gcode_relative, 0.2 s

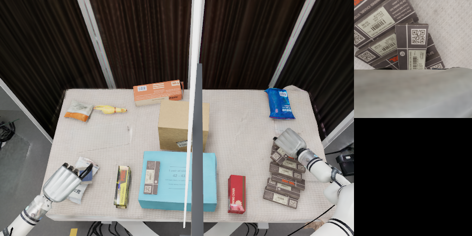R 476 -402 74, 12 -12 -99, 73 68 0, 67, tips -21 80 131, -34 135 145, -31 76 88, -43 78 70, -59 76 60. L 300 362 207, 56 -34 -76, 43 -66 61, 86, tips 2 73 138, 15 144 149, 19 75 87, 34 77 76, 49 78 63. Camera -33 17 1200, 49 2 -87, 3 -100 -1

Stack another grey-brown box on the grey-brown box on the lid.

T1 G91 G1 X0.6 Y-0.3 Z-7.2 A0.1 B-0.1 C-0.1 S72.6
T2 G91 G1 X0.0 Y0.0 Z0.0 A0.0 B0.0 C0.0 S89.8
